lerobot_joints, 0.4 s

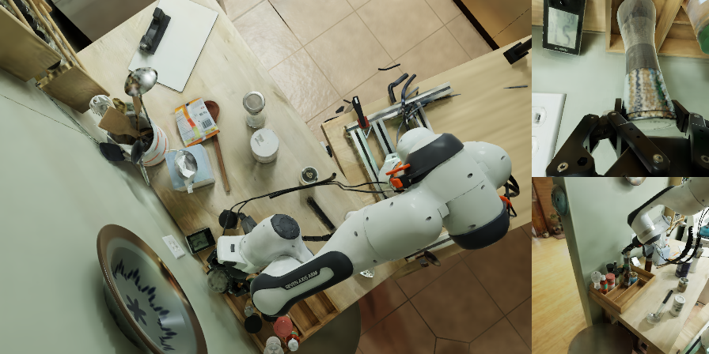R joints 18 6 -10 -129 84 173 -89, 644 40 177, 64 20 -74, -28 96 2, 64. Camera 456 -68 1343, -4 -9 -100, -92 40 0
{"j1.pos": 18.3, "j2.pos": 6.0, "j3.pos": -9.9, "j4.pos": -128.8, "j5.pos": 84.0, "j6.pos": 172.5, "j7.pos": -89.3, "grip.pos": 73}

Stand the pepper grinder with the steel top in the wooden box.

{"j1.pos": 18.1, "j2.pos": 6.2, "j3.pos": -9.8, "j4.pos": -128.5, "j5.pos": 84.4, "j6.pos": 172.5, "j7.pos": -89.8, "grip.pos": 100}
